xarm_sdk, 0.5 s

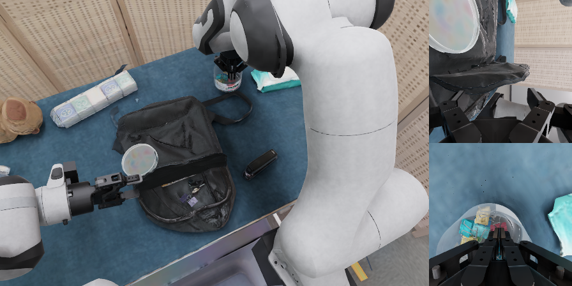R 612 -319 34, -6 -1 -100, -50 -86 4, 2. L 283 97 136, -2 -95 -32, -1 -32 95, 79. Camera -12 -5 805, 44 -17 -88, -38 -93 -1
right.set_servo_cartesian([611.9, -318.8, 33.7, 177.9, 2.7, -30.2])
right.set_gripper_position(19)
left.set_servo_cartesian([282.7, 96.7, 136.1, 108.8, 0.1, -1.5])
left.set_gripper_position(795)

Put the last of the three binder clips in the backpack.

right.set_servo_cartesian([609.9, -314.6, 29.7, 177.8, 3.6, -15.6])
right.set_gripper_position(16)
